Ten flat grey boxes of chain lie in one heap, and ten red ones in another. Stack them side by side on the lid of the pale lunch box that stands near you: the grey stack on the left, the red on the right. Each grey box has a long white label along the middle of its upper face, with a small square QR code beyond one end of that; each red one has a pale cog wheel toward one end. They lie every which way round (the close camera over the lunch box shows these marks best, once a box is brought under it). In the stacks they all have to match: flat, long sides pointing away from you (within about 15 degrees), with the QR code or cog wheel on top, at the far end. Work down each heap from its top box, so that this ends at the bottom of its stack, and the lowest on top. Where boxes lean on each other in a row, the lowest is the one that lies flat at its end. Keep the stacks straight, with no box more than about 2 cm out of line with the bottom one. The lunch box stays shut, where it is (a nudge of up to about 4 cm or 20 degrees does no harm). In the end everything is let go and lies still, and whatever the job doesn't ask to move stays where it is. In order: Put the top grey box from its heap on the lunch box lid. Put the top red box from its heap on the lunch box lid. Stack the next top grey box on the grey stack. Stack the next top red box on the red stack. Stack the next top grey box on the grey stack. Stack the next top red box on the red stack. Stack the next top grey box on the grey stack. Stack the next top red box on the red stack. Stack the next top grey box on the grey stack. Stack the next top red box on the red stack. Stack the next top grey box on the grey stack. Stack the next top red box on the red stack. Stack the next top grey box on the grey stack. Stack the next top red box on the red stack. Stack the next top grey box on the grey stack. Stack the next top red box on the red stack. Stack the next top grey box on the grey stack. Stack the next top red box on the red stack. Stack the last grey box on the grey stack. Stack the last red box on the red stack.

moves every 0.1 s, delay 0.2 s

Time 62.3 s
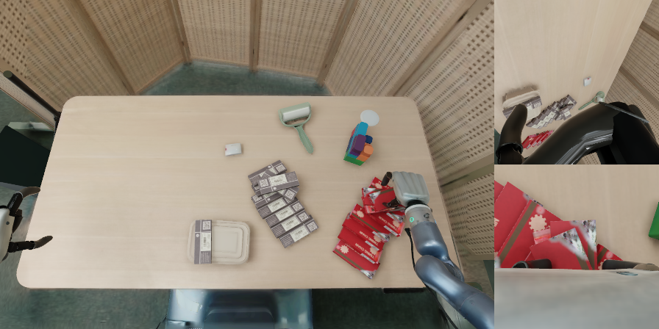C570 R606704303470595504508498600052e605613213 L382652276548572550489449585099e372583199

R528500497500486481500
R528499499500486481500
R527498501501486481500
R514499502501491489500
R502502502500497497500
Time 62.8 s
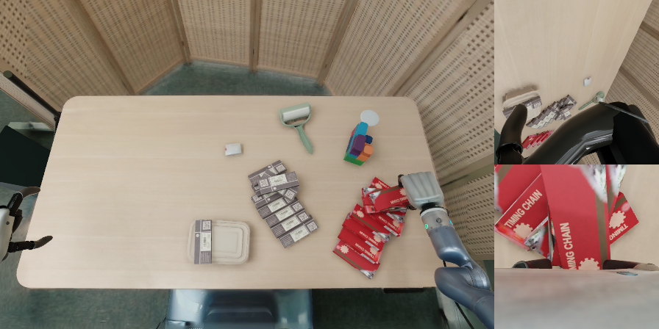C570 R622704301503600501482499598052e604614213 L382652276548572550489449585099e372583199

R497501502
R498500501
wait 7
R500502500
R500503500
R501504500
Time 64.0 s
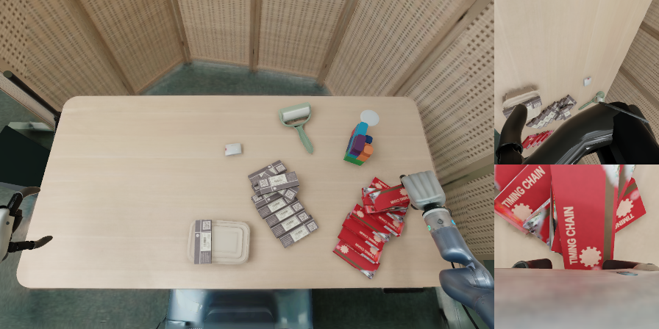C570 R624704302509600502477500597052e603615215 L382652276548572550489449585099e372583199

R501503501
R500503501
R500504500
R500503500
R500502500
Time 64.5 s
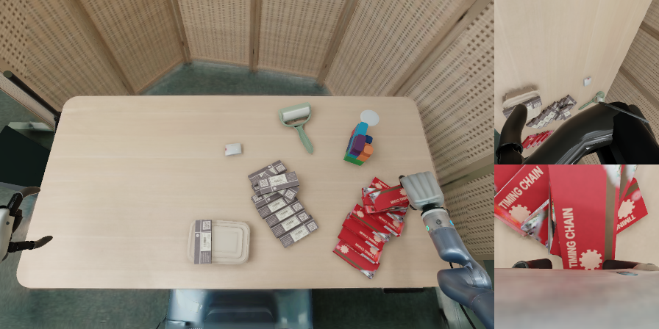C570 R624706302509600502477500597052e603616215 L382652276548572550489449585099e372583199

hold
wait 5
R500496500
R500492499
R491493500499500508510
R485495501498501515510
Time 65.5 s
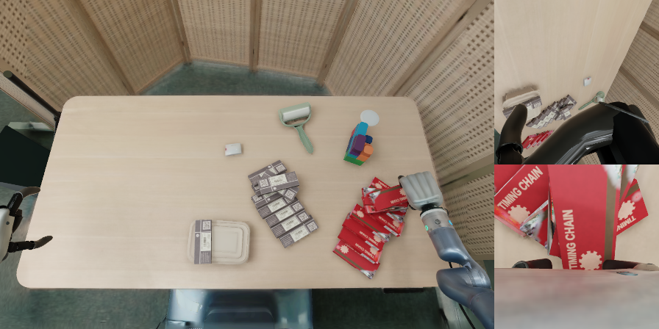C570 R623706302509600501477501597052e603616216 L382652276548572550489449585099e372583199

R482495503497499514514
R482494503497499515513
R492496503499499507508
R502499503501499499505
R501500502
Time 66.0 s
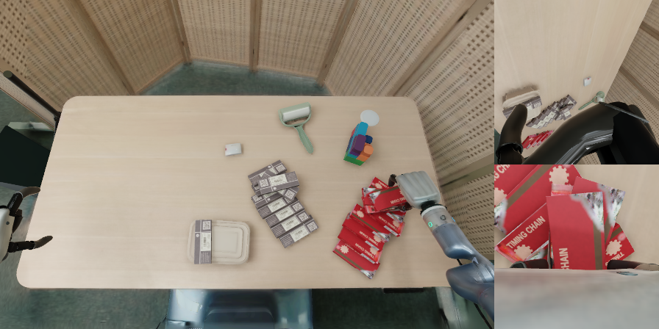C570 R614705301482598496478500597061e603612218 L382652276548572550489449585099e372583199

hold
hold
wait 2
R501500501500500499500
R501502500501500497500
R499503500501500496500
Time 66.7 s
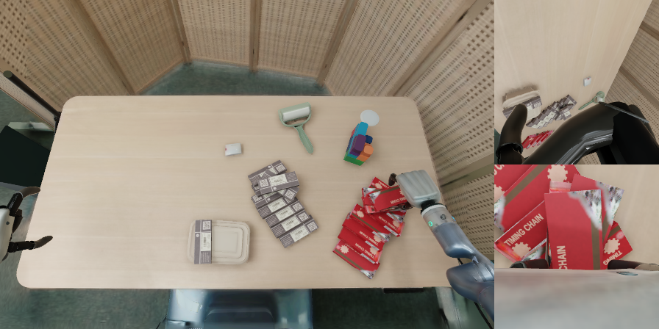C570 R614705302484599496477500597062e602612219 L382652276548572550489449585099e372583199

R498505498500500497500
R500504499500500497500
R501504499501501497500
R500504499
R499503498
